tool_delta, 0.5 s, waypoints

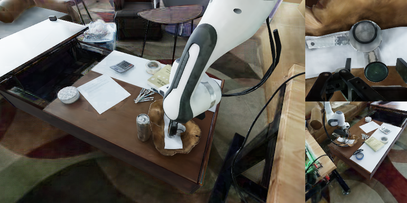R 103 605 363, -2 99 -10, -16 -10 -98, 75. Camera 674, 2 76 65, 100 -2 0

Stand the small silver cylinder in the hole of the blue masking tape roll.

R500500500500500500430
